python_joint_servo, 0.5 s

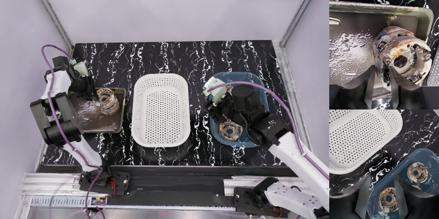R joints 41 62 59 -27 -5 -18, 250 -76 264, 59 64 -50, 80 -55 24, 41. L joints 28 99 72 -46 21 11, 328 419 100, 41 -19 -89, 17 -94 28, 26. Camera -161 -2 973, 47 10 -88, 13 -99 -4
right.servo_j([0.717, 1.079, 1.034, -0.476, -0.093, -0.321])
right.gripper.move(0.041)
left.servo_j([0.486, 1.730, 1.254, -0.795, 0.369, 0.199])
left.gripper.move(0.026)

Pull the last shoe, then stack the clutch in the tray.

left.servo_j([0.472, 1.744, 1.235, -0.751, 0.368, 0.196])
left.gripper.move(0.000)
